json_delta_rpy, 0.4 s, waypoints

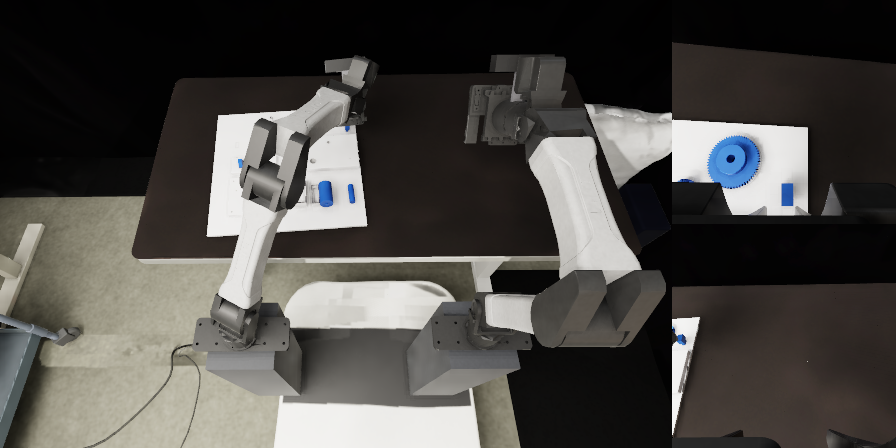R 335 -250 237, 77 1 -64, 0 -100 -1, 73. L 535 25 60, 70 9 -70, 12 -99 0, 24. Camera -192 38 848, 47 1 -88, 0 -100 -2

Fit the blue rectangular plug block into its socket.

{"right": {"position": {"x": -0.1, "y": 0.1, "z": -0.3}, "rotation": {"roll": 0.0, "pitch": 0.1, "yaw": 0.0}}, "left": {"position": {"x": 18.3, "y": -3.6, "z": -28.0}, "rotation": {"roll": 0.1, "pitch": -0.5, "yaw": -0.2}, "grip": 0.32}}
